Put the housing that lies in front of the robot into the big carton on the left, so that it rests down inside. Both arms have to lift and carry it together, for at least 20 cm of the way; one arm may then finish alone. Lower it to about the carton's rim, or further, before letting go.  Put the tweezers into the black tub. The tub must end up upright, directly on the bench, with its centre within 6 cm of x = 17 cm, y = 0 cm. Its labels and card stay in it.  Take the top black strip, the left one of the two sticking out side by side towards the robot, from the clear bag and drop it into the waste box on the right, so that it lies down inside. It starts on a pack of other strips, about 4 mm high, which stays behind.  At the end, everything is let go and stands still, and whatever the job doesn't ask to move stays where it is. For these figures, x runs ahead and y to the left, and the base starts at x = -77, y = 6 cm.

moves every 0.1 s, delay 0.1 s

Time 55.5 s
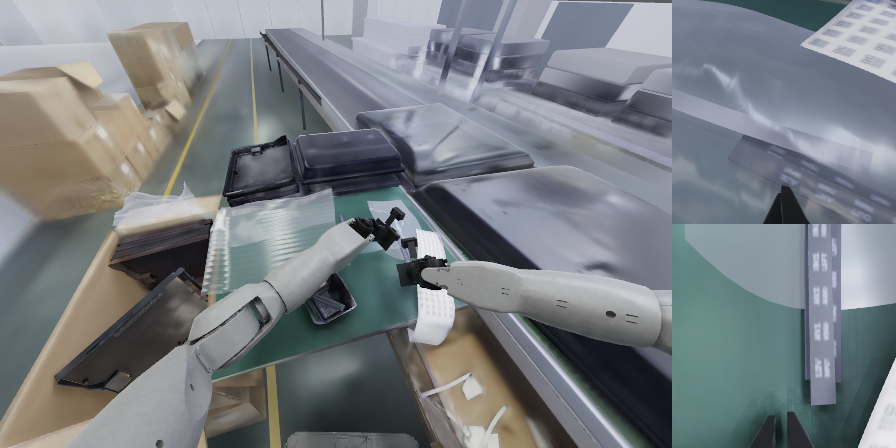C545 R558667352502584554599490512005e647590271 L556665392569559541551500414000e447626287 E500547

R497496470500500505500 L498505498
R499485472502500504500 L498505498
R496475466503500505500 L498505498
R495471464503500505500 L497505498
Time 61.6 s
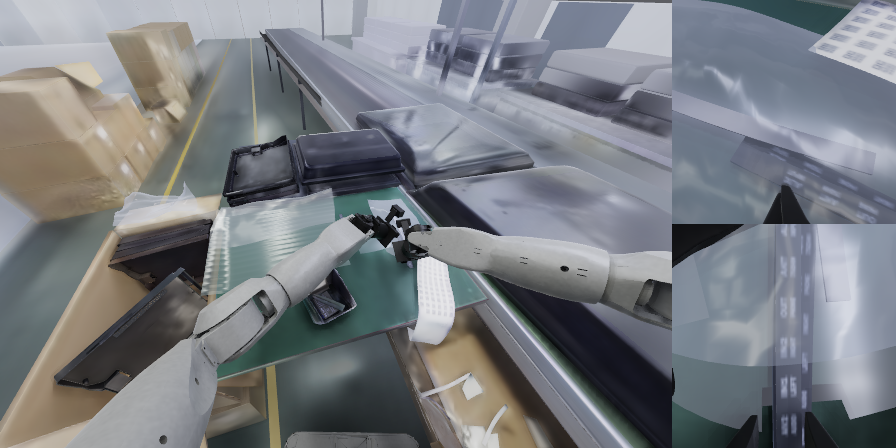C545 R561667371511589544598483509021e637586285 L557665395571560538549498413000e450624290 E500547

R502503500 L494504504
R502503500e499506497 L494504504
R502503499e499506497 L494504504
R502505496 L495504504
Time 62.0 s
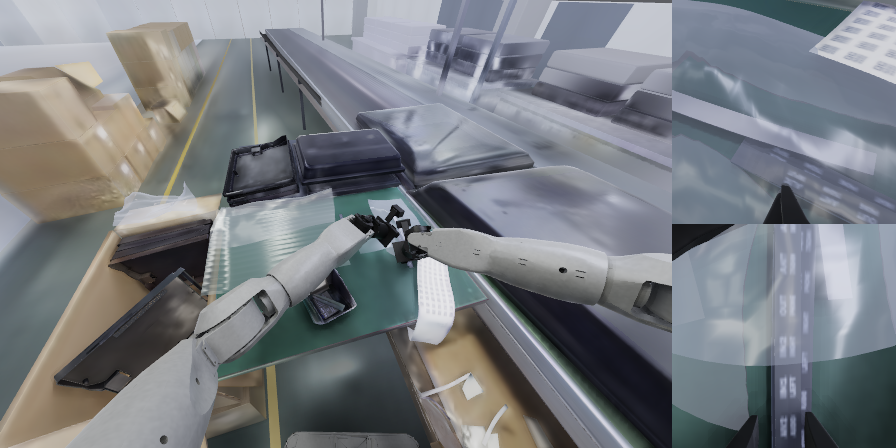C545 R561668372511589544598483509021e636587285 L557665395571559539549498413000e450624290 E500547

R502503497 L495504504
R502503497 L494504504
R502502497 L494504504
R502502497 L494504503
R501502498 L493504503
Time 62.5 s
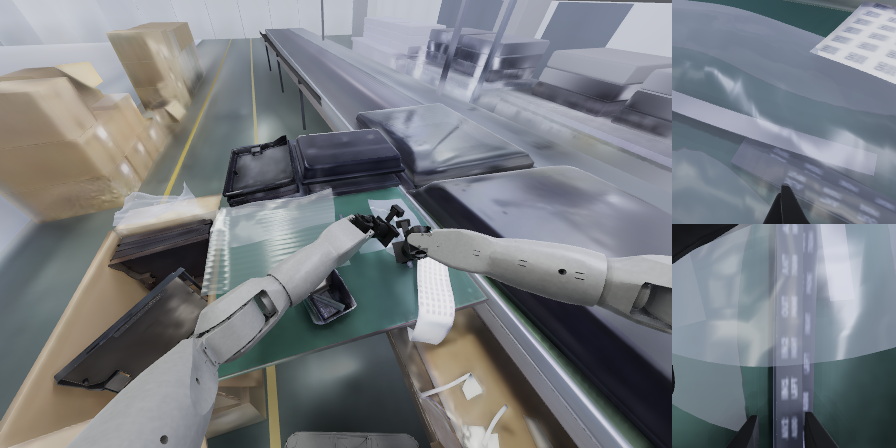C545 R561668372511589545598483510021e636588284 L557665395571559539549498413000e450624290 E500547

R500502498 L494504503
R500501498 L494504503
R501501498 L495504502
R503501499 L495504503
R504502499 L495503503
R504502499499500499493 L495503502
R504502499499500499493 L494504503
R505502499499501499489 L495504502
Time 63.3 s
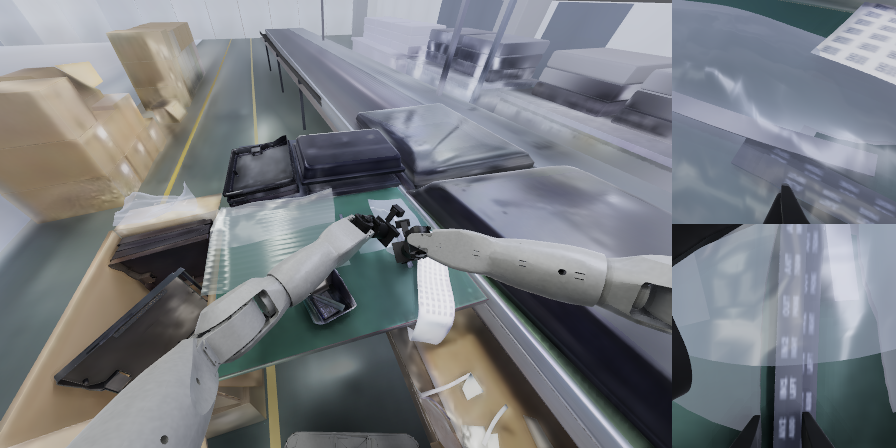C545 R560668372511589545598483511016e636588284 L557665395571559539549498413000e450624290 E500547

R506502499499501499493e501504496 L495503502
R505502499499501499495e501505496 L495503502
R505502498 L496504502
R504499497 L496504502
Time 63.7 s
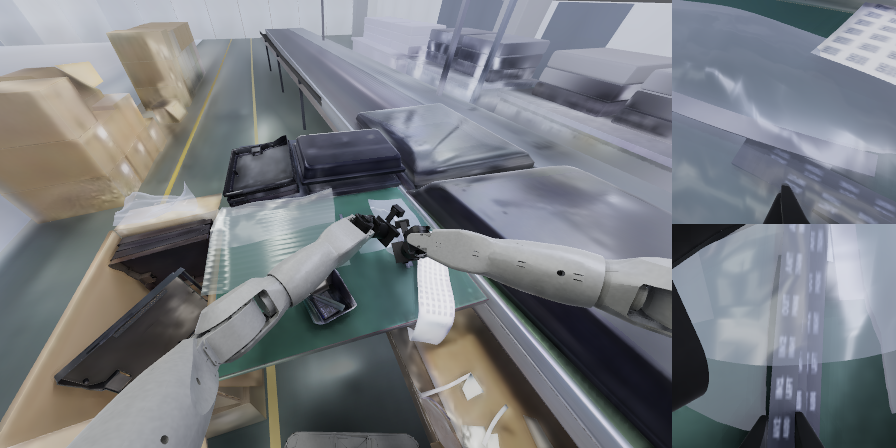C545 R560668372511589544598483511012e636589284 L557665395571559539550498413000e450624290 E500547

R503497495 L495504502
R502496493 L494504502
R500496492499500500504 L494504502
R500497495 L495504502
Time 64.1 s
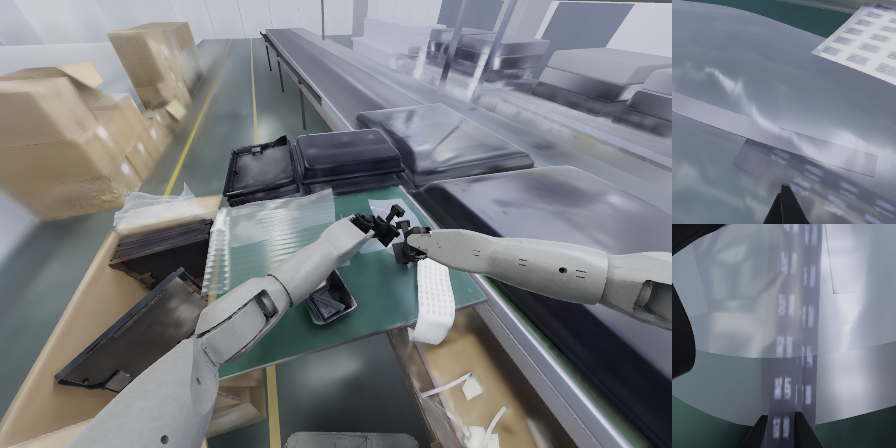C545 R561668371512589544598482510012e636586285 L557665395571559539550498413000e450624290 E500547

R501498497 L496504502
R500498498 L496503502
R500498498 L495504502
R500498498 L495504502
R500498498 L495503502
R500498498 L495503502
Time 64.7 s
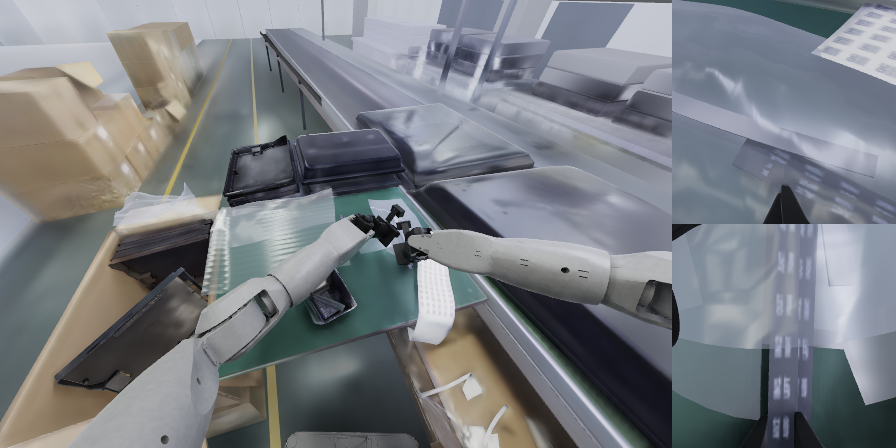C545 R561668370512589544598482510012e637585285 L557665396571559539550498413000e451624290 E500547

R499498499 L495503502
R499498500 L496504501
R499498500 L496503501
R499498500 L496503502
R499497499 L495504502
R498497498 L495504501
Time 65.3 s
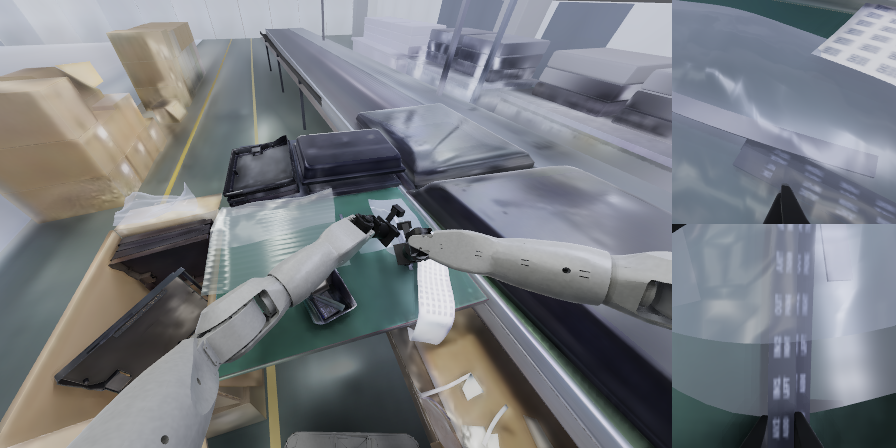C545 R562668370512589544598482510012e637585284 L557665396571559539550498413000e451624290 E500547

R496496490500498502500 L495503502
R495495483499496503500 L496503502
R493495473499496506500 L496504501
R492495468500497508500e519511473 L495504501
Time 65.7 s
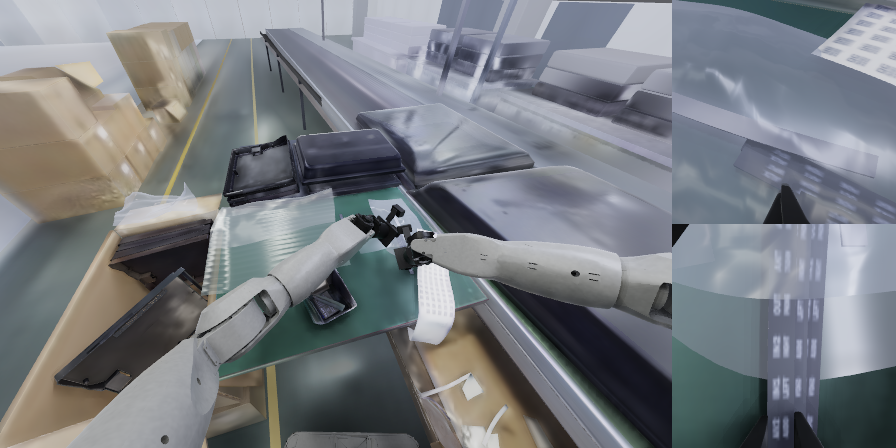C545 R561668364509590542598484513012e640585282 L557665396571559539550498413000e451624290 E500547

R495495476501499507500e515514476 L495504502
R497496474502499507500e516511475 L496504501
R496495469502499508500 L495504501
R496492475502499507500 L495503502
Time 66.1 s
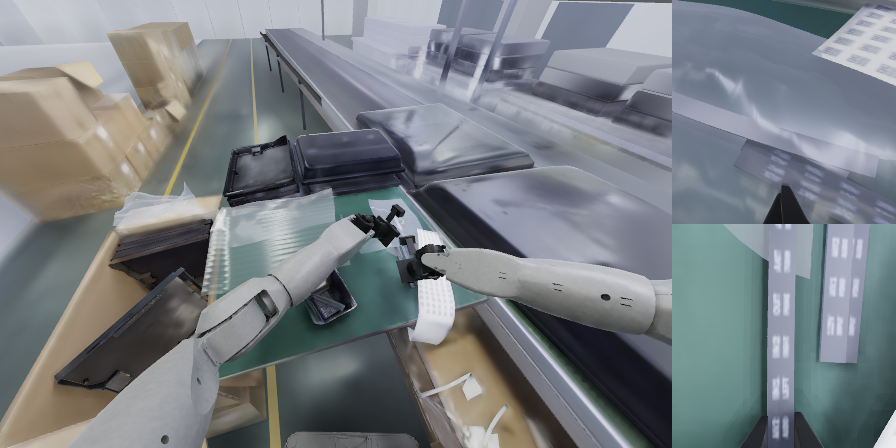C545 R558668351499591541598494517012e646588274 L557665396571559539550498413000e451624290 E500547

R496486477504500506500 L495503501
R495478479506500507500 L496504501
R495478477506499507500e517499475 L495504501
R499484490504500504500e511501482 L495503501
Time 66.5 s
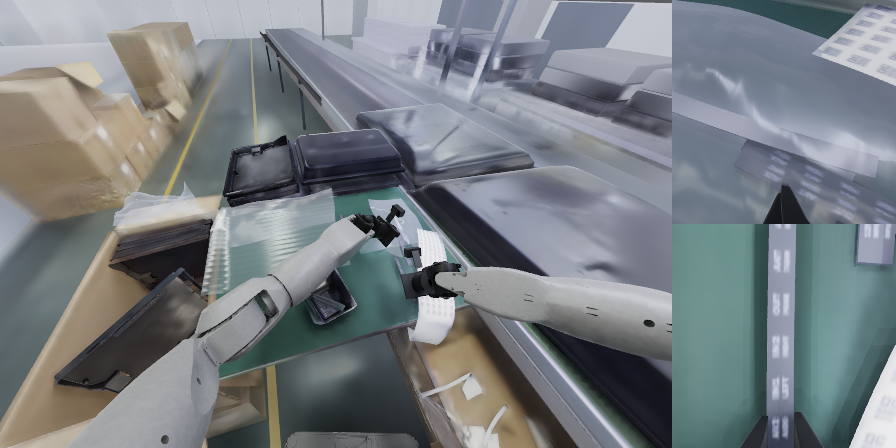C545 R555665339490590543598503518012e652587266 L557665396571559539550499413000e451624290 E500547

R500488492504500503500 L496503501
R498488492504500503500 L496503501
R498484493505500504500 L495504501
R498485495504500504500 L495503501
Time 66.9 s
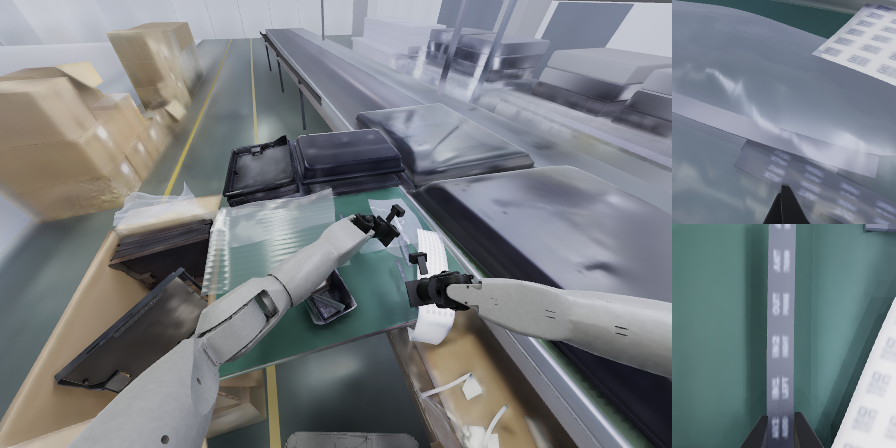C545 R555662333486588545598506519012e656587260 L557665396570559539550499413000e451624290 E500547

R499487498504501503500 L495503501
R499487500504501502500 L496503501
R499489503504500501500 L496503501
R499489504504500502500 L495504501
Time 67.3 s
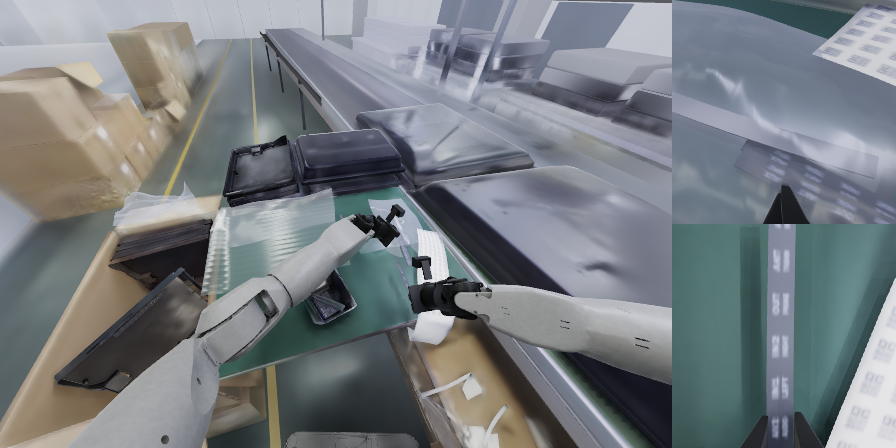C545 R554660329483587546598509520012e658586257 L557665396570559539550499413000e451624290 E500547

R498489503504500502500 L495503501
R498489501504500502500 L495503501
R498489502504501502500 L495504501
R499490504503501501500 L495504501
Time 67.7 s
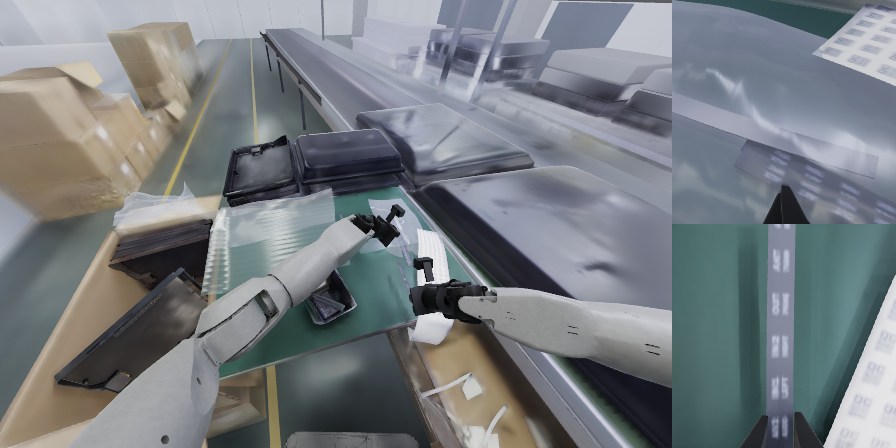C545 R554659327481586547597510520012e659586255 L557665396570559539550499413000e451624290 E500547

R499492506 L496503501
R499492508 L496503501
R499492508503500501500 L495504501
R499492508503500501500 L495503501
R499492508503501501500 L495504501
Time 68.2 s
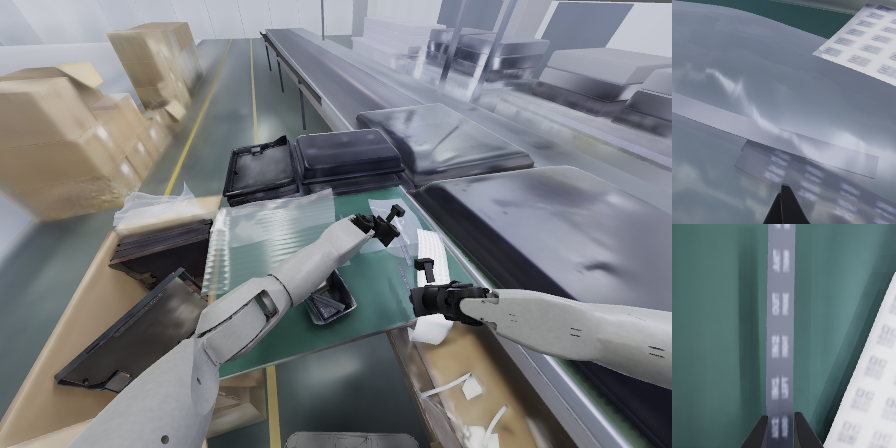C545 R554658327481586548597510520012e659586255 L557665396570559540550499413000e451624290 E500547

R500493506 L496504501
R499495504 L495504501
R500497502 L495504501
R500497501 L495503501
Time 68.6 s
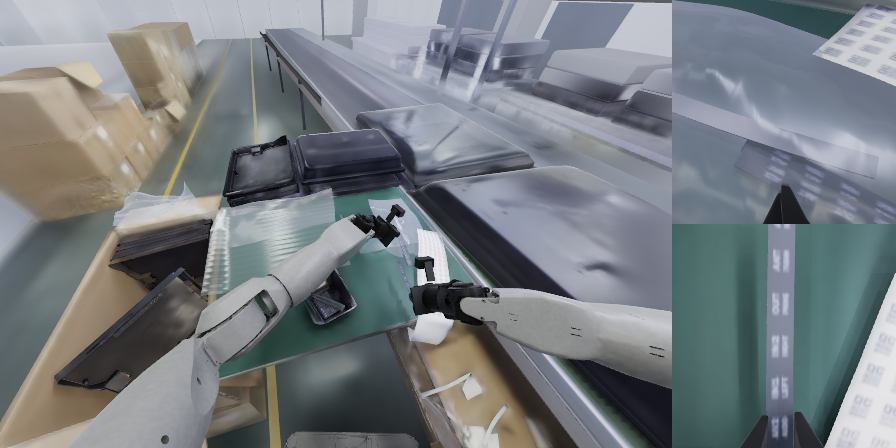C545 R554657328481585549597511520012e659586255 L557665396570559540550499413000e451624290 E500547

R500498501 L496503501
L495503501
L495504501
L495504501
L495503501
L495504501
L495504501
L495503501
L495504501
L496504501
L495504501
L495503501
L495503501
L495503501
L495503501
R504498495 L498499501500500501500
R508497491 L500495500
R520496479500502499500 L499487500
R529495470501503499500 L499480500
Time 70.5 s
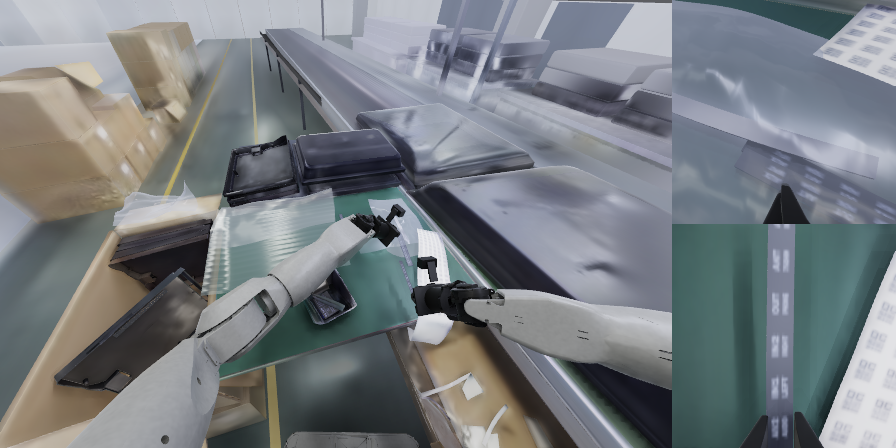C545 R556656327481584550597511520012e661584251 L557665396570559540550499414000e450624290 E500547

R539496458500504499500 L496471501
R545496453500505499500 L494462504
R548494451500506499500e524467434 L491459502502500498500
R549494448500506499500e521460429 L487456502503500498500
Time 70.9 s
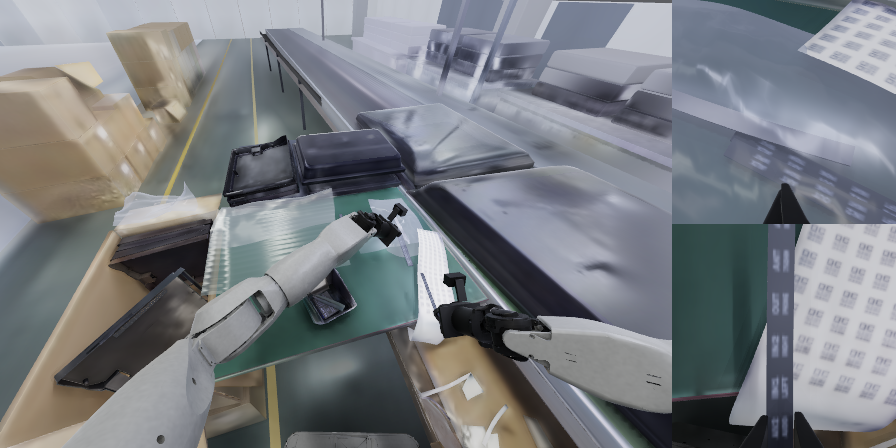C545 R568654313484583553598510515012e668576236 L557660393568562538549499413000e448623290 E500547

R551498444500506499500e517454429 L483458500502499498500
R553502440499506499500e514447429 L482462498
R554508444499508498500e509448438 L484467499
R554513446499509498500e505450447 L487473500
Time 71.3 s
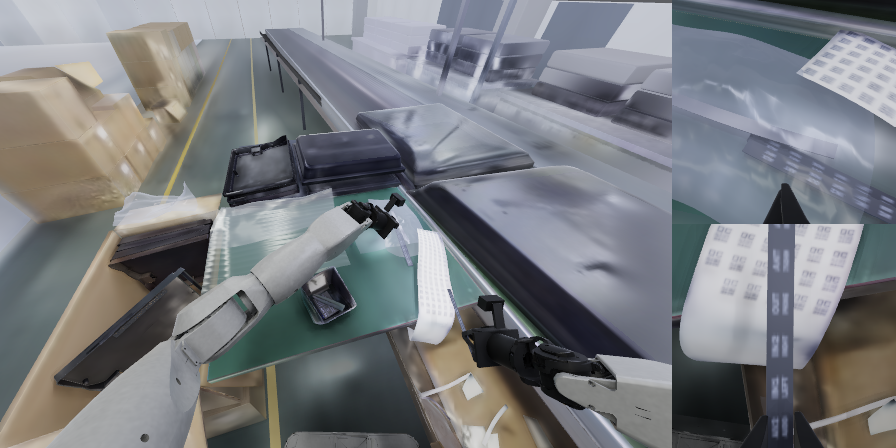C545 R582653299486582555599510510012e673565217 L552648391569561539549499413000e441622290 E500547

R550526451497510497500e502462463 L492479501
R546535456496510497500e500474478 L494482502
R537545466495510497500 L496485503
R532551475495511497500 L498487503e492490505
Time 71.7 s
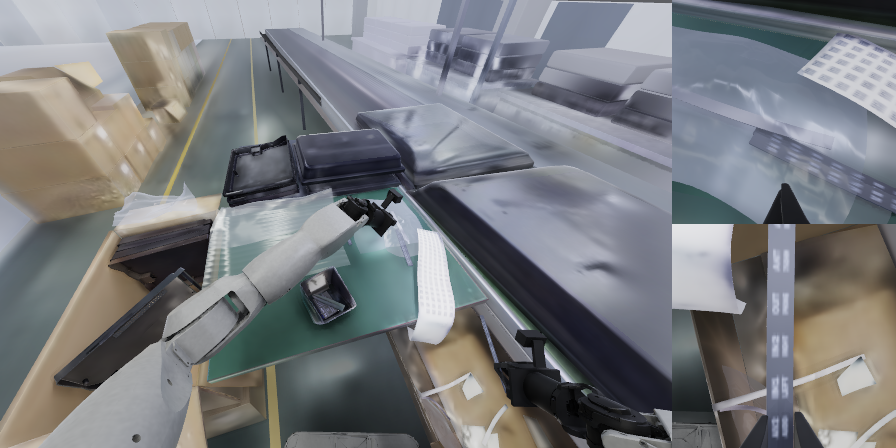C545 R597662283495583555600508498012e674555205 L549645389569561539549499413000e437621289 E500547

R525553482495511498500 L498488504e492489506
R519552487496510499500 L497487506
R518550487496509498500 L499483508503500498500
R518547486496509498500 L499483507503500498500
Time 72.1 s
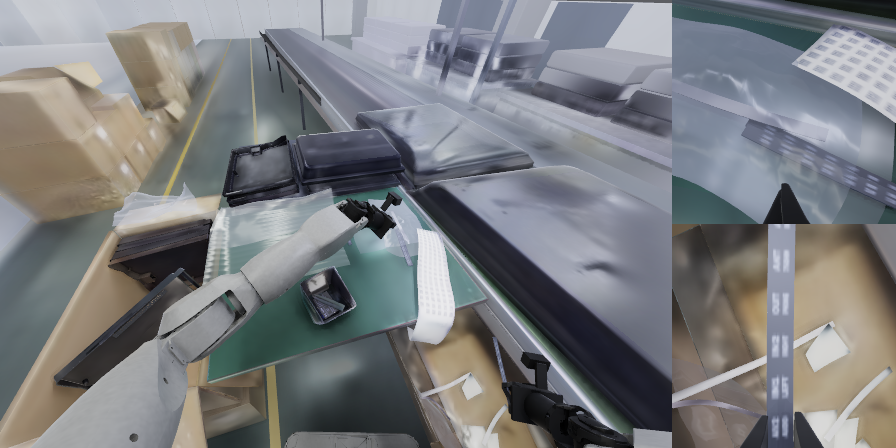C545 R609682277505586551598504483012e674561208 L549646389569562538550498413000e436620290 E500547

R514538489496507499500 L499488504
R511530492497505499500 L499494502
R507520494498504499500 L500497501e495491504
R503513495499503499500 L500498501e494491505
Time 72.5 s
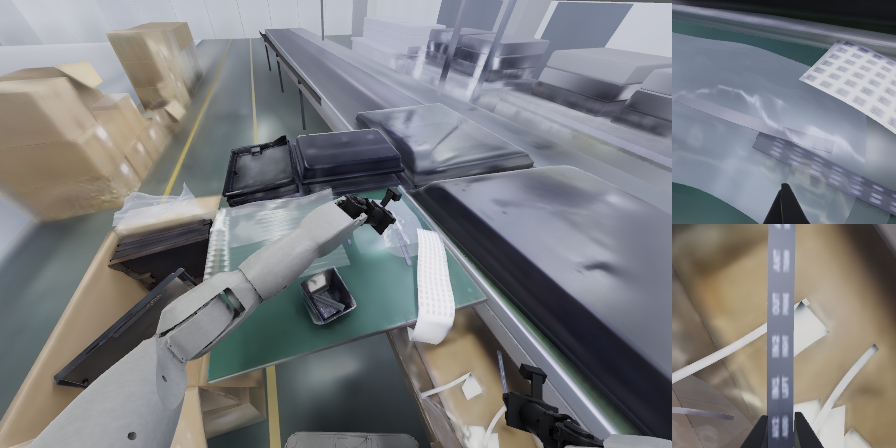C545 R615696274512587547597501474012e673569212 L548643390570560539550499413000e435619290 E500547

R500506496499501500524 L499496502
R499502497499500500524 L500498500
R500501497499500500516
R500500498
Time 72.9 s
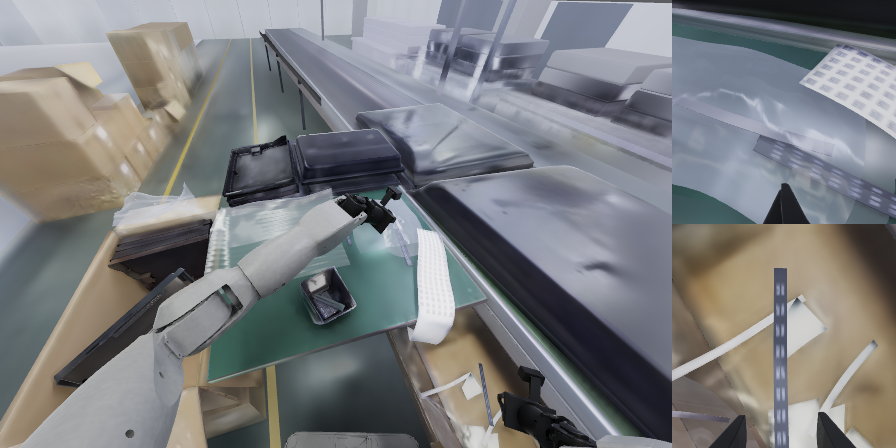C545 R615698274513588547596501472033e673571213 L548642390570560539550499413000e434618291 E500547

R500500498
R500501497
R500500498
R499496498
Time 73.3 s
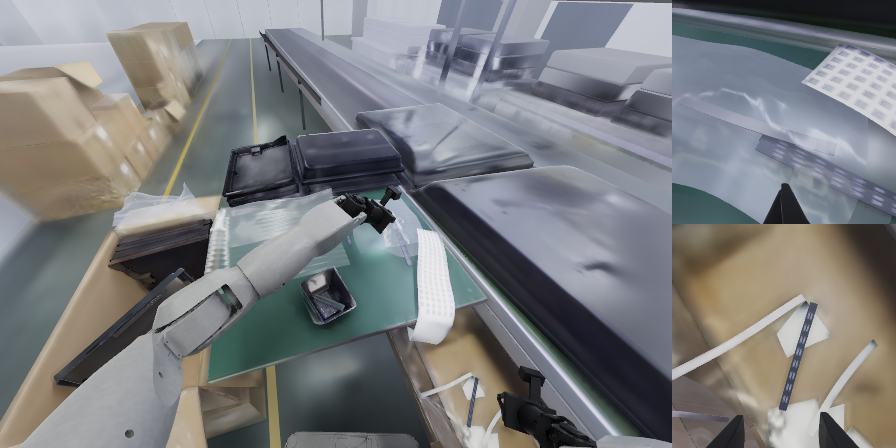C545 R615698273513588546596501472034e673571213 L548642391570560540550499413000e434618291 E500547

R498492499
R497484499
R496476499
R496475500
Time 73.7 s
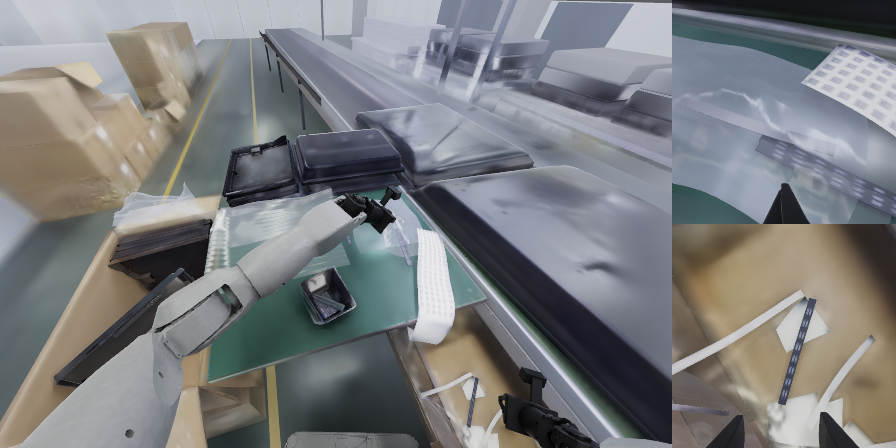C545 R614696272513588545596500472034e673569212 L548642390570560540550499413000e434617292 E500547

R497477501 Le495492504
R498484501 Le495491505
R499488501 L498496502
R500493502 L498496503
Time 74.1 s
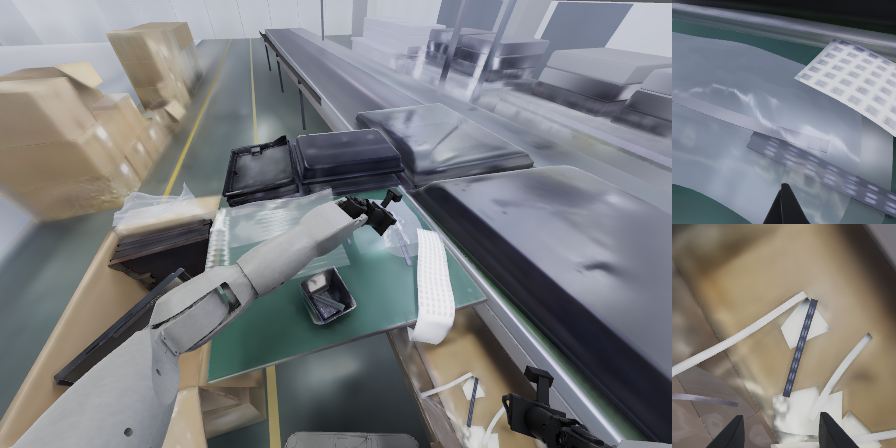C545 R613689271513588546596500472034e674565210 L549643390570560539550498413000e433616292 E500547

R501495502
R501497502
R500497502
R500497502
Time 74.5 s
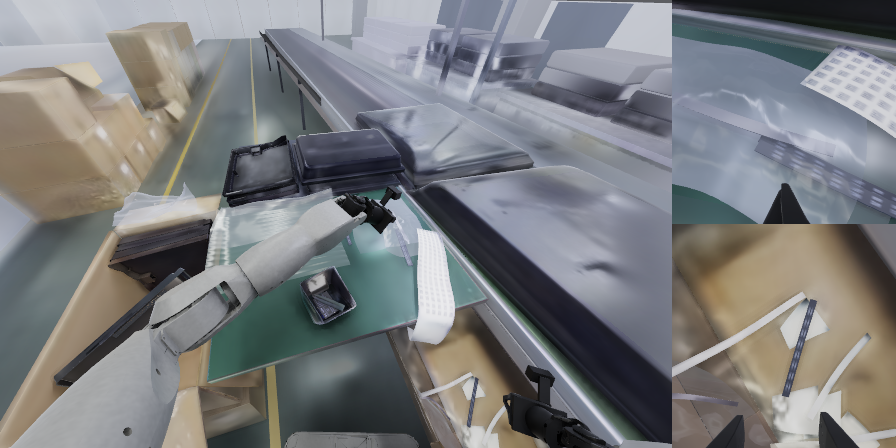C545 R613689272513588546596500472034e674565210 L548642391570560540550499413000e433616293 E500547

R500497502
R500497502
R500498501
R500498500
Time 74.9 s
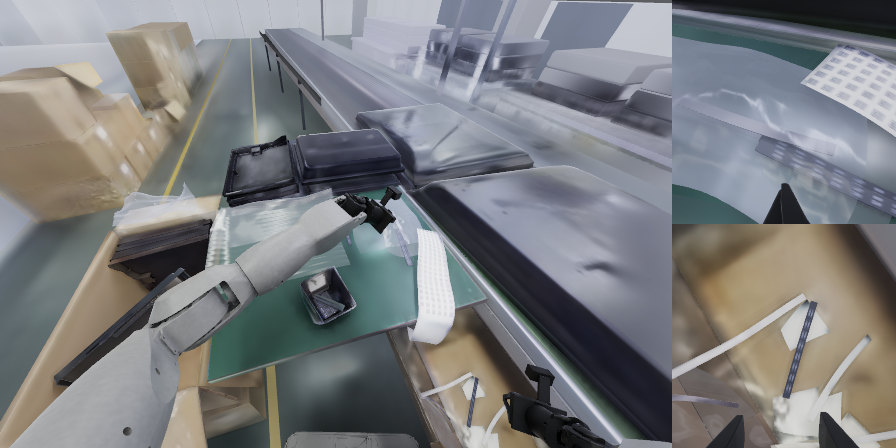C545 R613688272513588546596500472034e674564210 L548642390570560539550499413000e433616293 E500547

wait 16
L500498500500500500536
L500498500500500500536
L500499500500500500528
L500499500500500501508
hold
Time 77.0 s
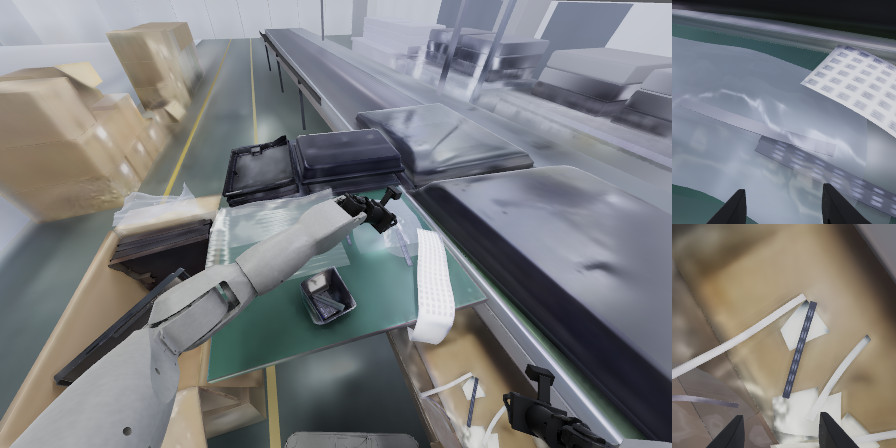C545 R613688272513588546596500472034e674564210 L548642390570560540550499413035e433616293 E500547

hold
hold
hold
hold
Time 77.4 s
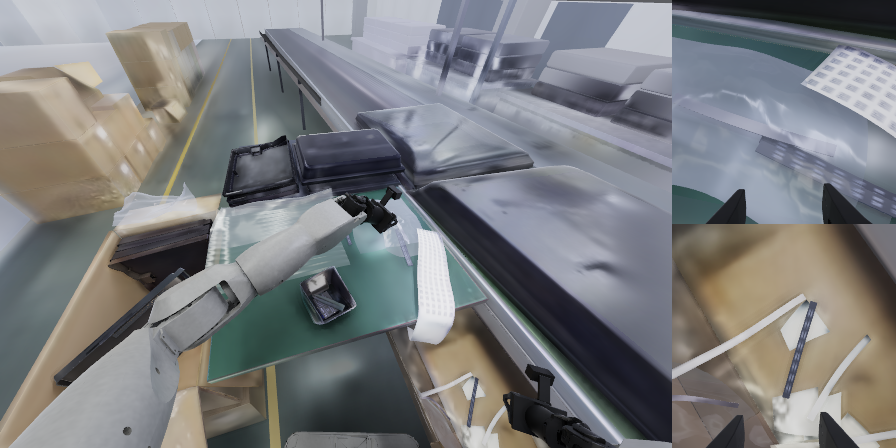C545 R613688272513588546596500472034e674564210 L548642391570560540550499413035e433615293 E500547

hold
hold
hold
hold
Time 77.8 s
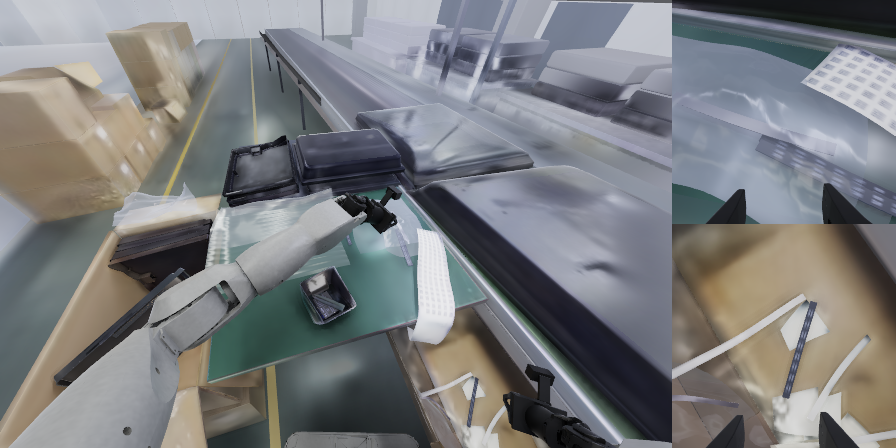C545 R613688272513588546596500472034e674564210 L548642391570560539550499413035e433615293 E500547

hold
hold
hold
hold
